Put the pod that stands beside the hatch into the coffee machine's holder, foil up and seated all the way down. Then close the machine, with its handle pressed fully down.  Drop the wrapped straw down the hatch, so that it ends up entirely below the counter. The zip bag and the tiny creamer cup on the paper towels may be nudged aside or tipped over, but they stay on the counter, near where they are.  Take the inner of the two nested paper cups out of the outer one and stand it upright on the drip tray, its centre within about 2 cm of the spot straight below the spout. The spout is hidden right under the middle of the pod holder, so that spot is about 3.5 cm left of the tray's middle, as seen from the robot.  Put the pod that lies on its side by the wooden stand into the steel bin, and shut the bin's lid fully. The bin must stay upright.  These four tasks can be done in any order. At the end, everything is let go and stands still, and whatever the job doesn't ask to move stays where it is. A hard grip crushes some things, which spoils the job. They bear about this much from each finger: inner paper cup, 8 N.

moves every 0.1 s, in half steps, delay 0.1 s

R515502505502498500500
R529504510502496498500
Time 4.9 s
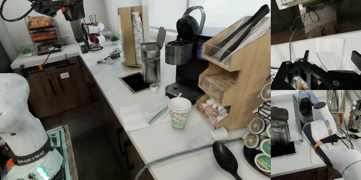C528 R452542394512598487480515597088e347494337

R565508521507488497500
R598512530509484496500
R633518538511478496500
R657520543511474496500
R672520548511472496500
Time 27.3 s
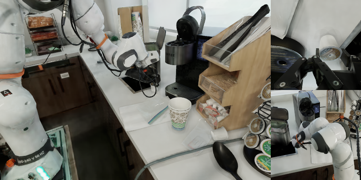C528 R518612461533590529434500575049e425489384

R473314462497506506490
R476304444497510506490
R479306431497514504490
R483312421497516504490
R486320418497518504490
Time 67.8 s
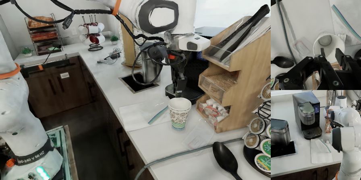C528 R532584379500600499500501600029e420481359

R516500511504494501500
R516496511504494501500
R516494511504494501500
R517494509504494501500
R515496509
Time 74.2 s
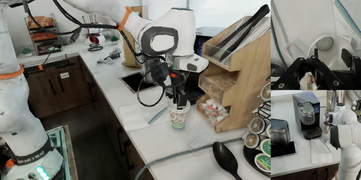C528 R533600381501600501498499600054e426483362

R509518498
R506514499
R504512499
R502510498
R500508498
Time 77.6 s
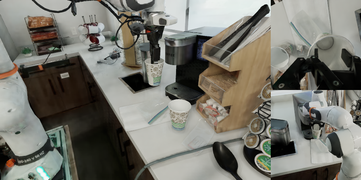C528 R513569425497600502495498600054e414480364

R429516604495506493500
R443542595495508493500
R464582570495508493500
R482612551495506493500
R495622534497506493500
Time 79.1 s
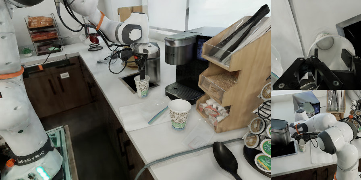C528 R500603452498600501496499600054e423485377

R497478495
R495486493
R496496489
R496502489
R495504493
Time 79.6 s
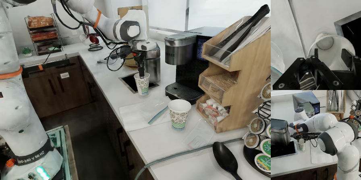C528 R500599452501600501498499600054e421484376

R496504497
hold
hold
hold
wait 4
R504502503
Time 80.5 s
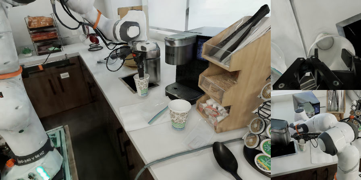C528 R499600451500600500498500600054e421484376

R504508503
R504512503
R504516503
R504520503
R504526503
R504524503
R504520503
R506516503
R507514505
R507514505
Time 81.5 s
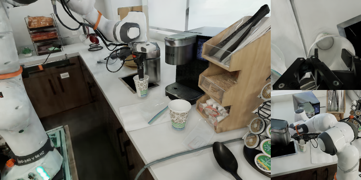C528 R499601450499600499498501600054e421484376

R507514505
R507514505
R507510505
R506506503
R504502501
hold
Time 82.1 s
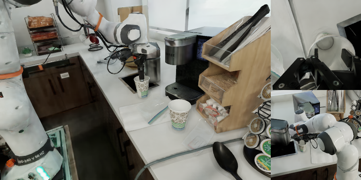C528 R499603451500600500498500600054e422485377

hold
hold
R498498500500500500493
R498500500500500500493
R498500500500500500495
hold
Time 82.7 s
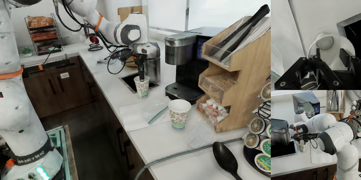C528 R500603451500600500498500600047e422485377

hold
R500500500
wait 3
R500484500
R500466500
R496440499
R492416498
R473416495499498484540
R453426491500498467540
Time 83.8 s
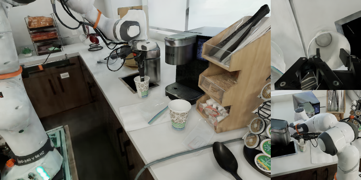C528 R500597452502600501498499600048e419483375

R421446487501498445538
R396464481506496430529
R390484476507496424520
R410494472507496442512
R427500469508498447500
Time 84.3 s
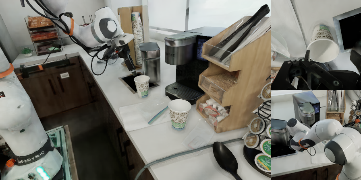C528 R490590453540592501493501600086e405478366

R456496473509500457500
R476516479507500454500
R487518485507500465500
R492536488508500461500
R499528496508500471500
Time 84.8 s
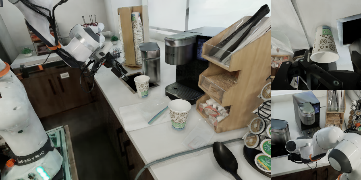C528 R482593449565576505490501600088e397477362

R511552498505502462500
R522572502505502454500
R523576509505502456500
R520574514507500467500
R515548517506502481500
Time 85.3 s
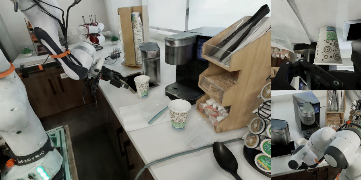C528 R482604447582556509488502599088e402478369

R513520519504502489500
R512500521504502493500
R510490520503502494500
R509488516503502494500
R509490514503502494500
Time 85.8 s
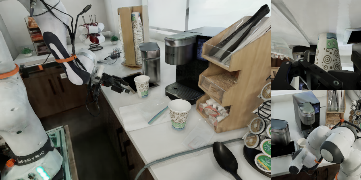C528 R483609448585552509489501599088e409480374

R506496511
R503500507
R502504502
R502502500
hold
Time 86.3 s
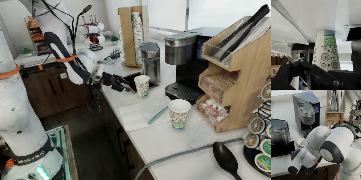C528 R484608449586550509489500599088e409481375

hold
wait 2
R516500499
R530502502
R550504504
R565508503
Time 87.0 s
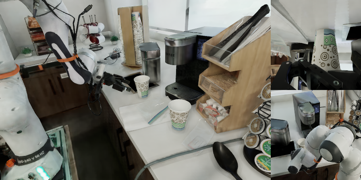C528 R486607450587549510489500599088e410481375

R573512504
R574516506
R564518508499500506500
R555518511498498508500
R533516509498498508500
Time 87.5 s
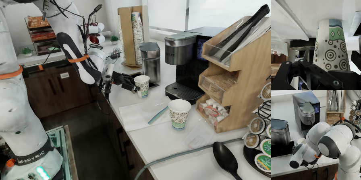C528 R499608450588547509490500600088e416483377

R517512505498498508500
R506510503496496507500
R501508504496496507500
R500506502496496507500
R500506500497496506500
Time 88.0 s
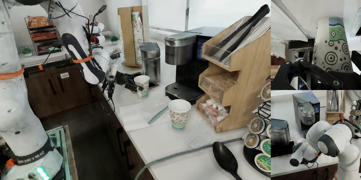C528 R502609451587548509491499600088e419484378

R502504498497498506500
hold
hold
hold
hold
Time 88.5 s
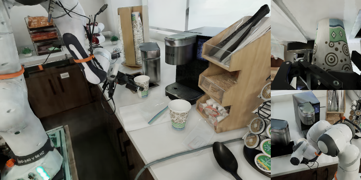C528 R502609451586550509489500599088e420484378

hold
hold
R498500500500500500492
R498500498500500500492
R498500498500500500495
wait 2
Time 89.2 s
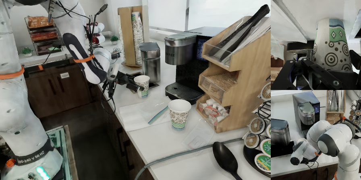C528 R502609451586550509489500599080e419484377

hold
R498488498
R498478498
R498460498
R500442498
R503420496
R505406495
R524410491
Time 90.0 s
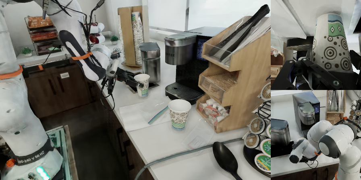C528 R502603452585551509489500599080e416482375

R541422488
R569450483
R589474485
R609492487
R621502495
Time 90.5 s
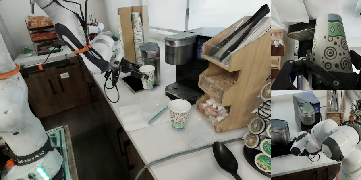C528 R512591449586550509490500599080e413480371

R628512501
R632516504
R633518508
R633518508
R618518511
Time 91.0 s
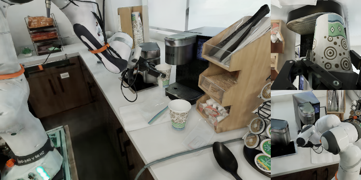C528 R534591446586550508491500600080e423484372

R602520512
R572532516
R548540518
R528546516
R517546516
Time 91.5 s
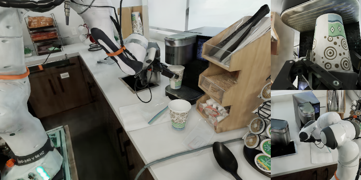C528 R548594446586551508490501600080e433489374

R514532511
R512518511
R511510508
R511504508505502495500
R509504506505502497500
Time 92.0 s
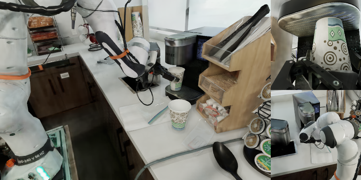C528 R548598446585552509489502599080e436491375

R509504506
R507506505
R506504503
R504502503
hold
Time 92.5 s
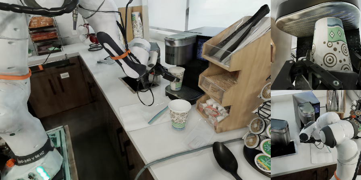C528 R549599447586551509489500599080e437492376

hold
hold
hold
hold
hold
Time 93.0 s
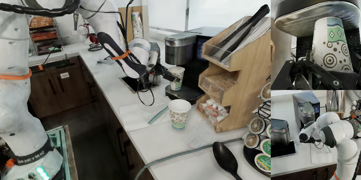C528 R550599447586550509490500599080e438492376

hold
hold
R498500498498500500507
R498500498498500500507
R498500498500500500505
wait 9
R480500496
R464498495
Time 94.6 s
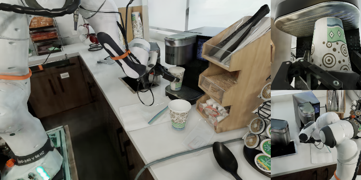C528 R550599447586550509490500599087e437492376

R436496492
R414490491
R398478488
R391468485
R383446481
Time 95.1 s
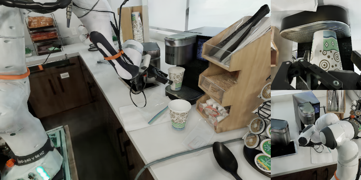C528 R539601447585552510489499599087e432489375

R380430476
R397428476
R417434476499504496500
R447454477497504495500
R471472480496504497500
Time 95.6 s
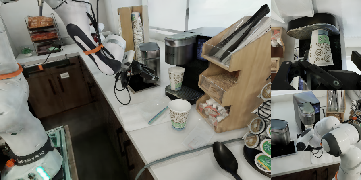C528 R520592446586550511488498599087e417482371

R487486485
R494492491
R495494495
R497492495
R496492497
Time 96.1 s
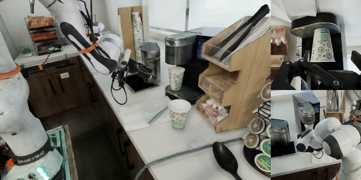C528 R519591444586550510490498599087e414480369

R496492499
R496494499
hold
hold
hold
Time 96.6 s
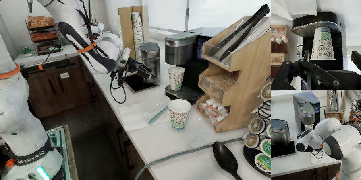C528 R518590444586550509490500599087e413480369

hold
hold
hold
hold
hold
